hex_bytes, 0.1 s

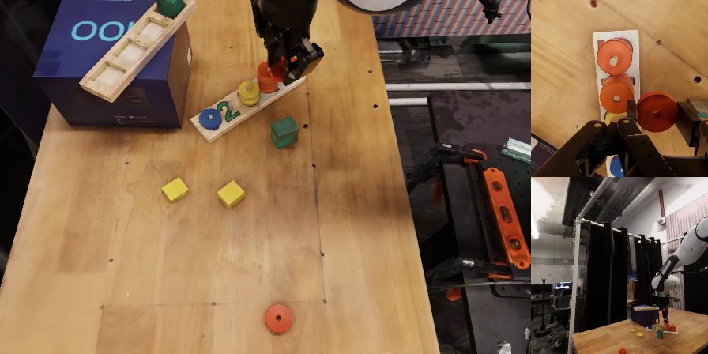R 28 464 423, -1 100 4, 56 4 -82, 36. Camera 552, 0 89 45, 100 0 0

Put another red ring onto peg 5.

87179980D8008027D9FEA
